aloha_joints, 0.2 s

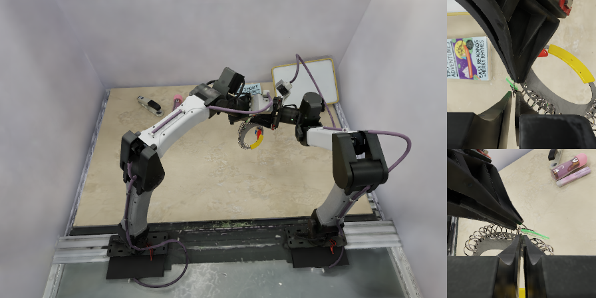R joints 3 100 51 45 -68 19, 384 -116 203, 31 95 -3, 87 -29 -39, 2. L joints -42 119 117 -44 20 47, 382 -87 212, 24 -68 -70, -94 0 -33, 5. Camera -149 13 879, 52 -2 -86, -4 -100 -1
[-0.740, 2.085, 2.036, -0.769, 0.342, 0.820, 0.06, 0.061, 1.743, 0.884, 0.785, -1.192, 0.332, 0.02]

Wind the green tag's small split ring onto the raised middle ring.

[-0.686, 1.980, 1.817, -0.568, 0.509, 0.811, 0.03, 0.064, 1.741, 0.889, 0.795, -1.214, 0.322, 0.00]
